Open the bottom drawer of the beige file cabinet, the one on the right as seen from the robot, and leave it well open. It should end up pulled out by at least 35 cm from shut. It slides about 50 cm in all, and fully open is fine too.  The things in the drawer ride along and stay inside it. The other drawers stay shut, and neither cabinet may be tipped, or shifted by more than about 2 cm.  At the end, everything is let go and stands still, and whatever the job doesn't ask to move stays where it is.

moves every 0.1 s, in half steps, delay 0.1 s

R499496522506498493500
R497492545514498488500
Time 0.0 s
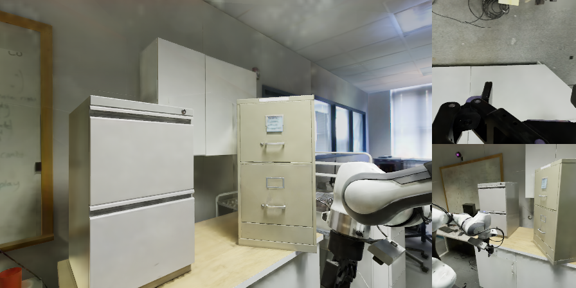C500 R572599380479598495424481437090e640508279

R496488573523496477495
R496484593529496471495
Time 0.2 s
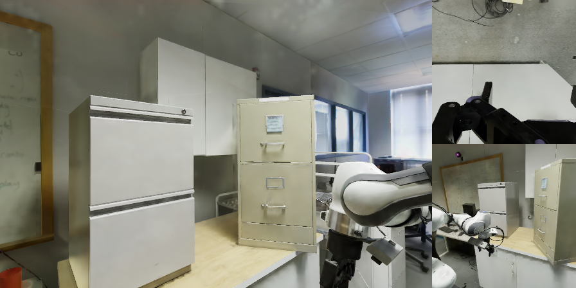C500 R572599384483598500425487435090e639507280

R495484587526496474495
R496484593525496472500
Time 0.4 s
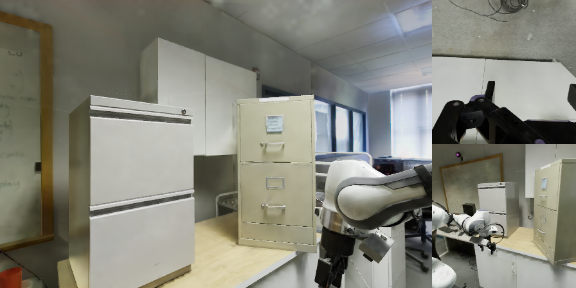C500 R571598390489599507425497433085e636505283

R499482600527498471500
R499484591524498475500
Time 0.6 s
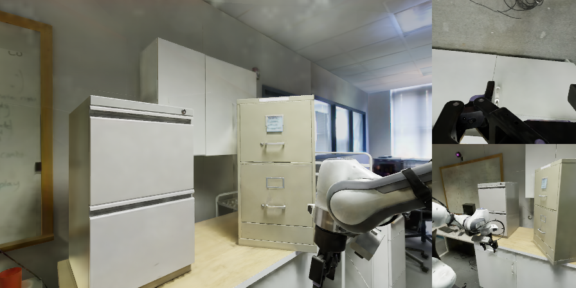C500 R571597396495599514426506432085e633503285

R497484597526498474494
R497482601527498471494
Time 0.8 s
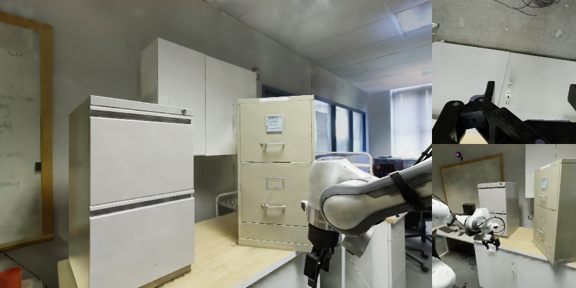C500 R571596400500598519427513432084e630502287

R497482590524498475500
R494482596526498474500
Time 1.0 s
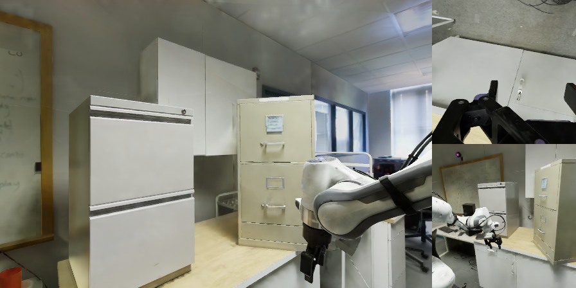C500 R571595408508596527430524433079e625500291

R495480602528498473500
R495482591525498477500
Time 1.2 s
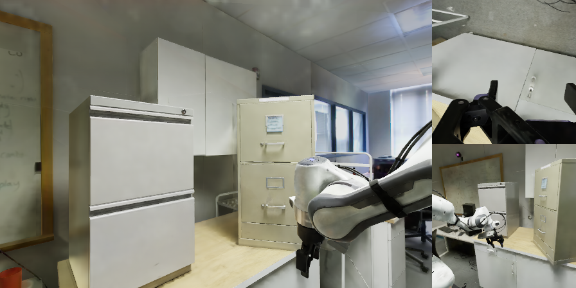C500 R571593414514593533433533434079e622499294

R492482594527498476494
R492482601529496475494
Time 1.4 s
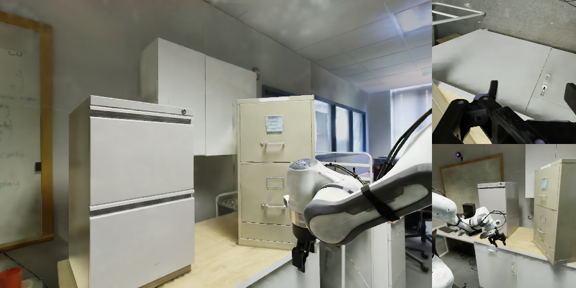C500 R571593420519590539436542436077e618498297

R492482590526496478500
R490482595527496476500
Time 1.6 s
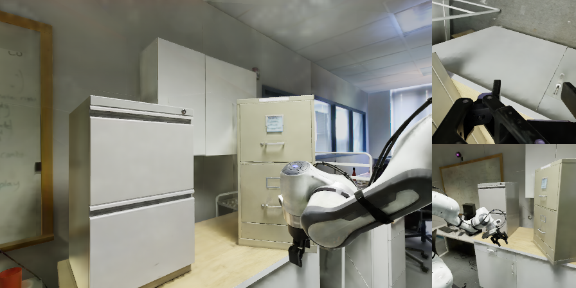C500 R570591426524585546440550438073e615497301

R490480602529496475500
R488482592526498478500
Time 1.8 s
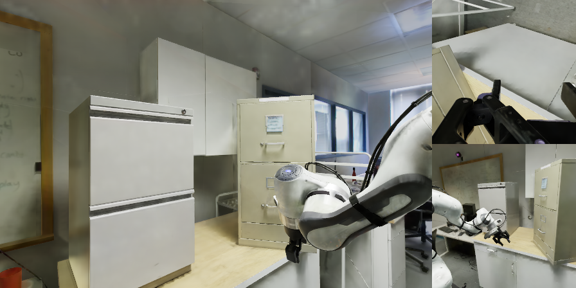C500 R570591430528582550443556440073e613497303

R486482597526496478495
R487480603529496477495
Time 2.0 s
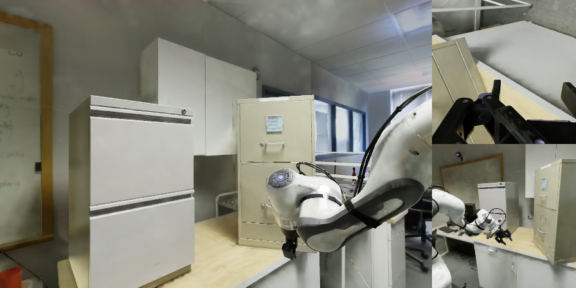C500 R570589438533575557449565444072e610496309

R490480591526498478500
R491482593525498477500
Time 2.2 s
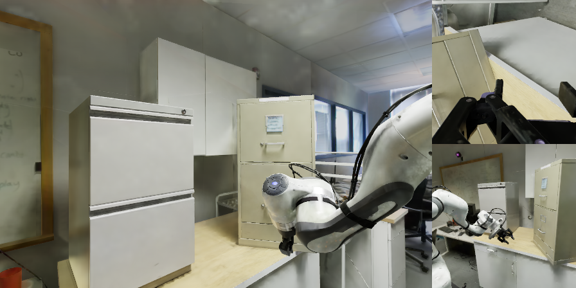C500 R569588443535570562453571447068e608496312

R492478599529498475500
R490478591526498478500
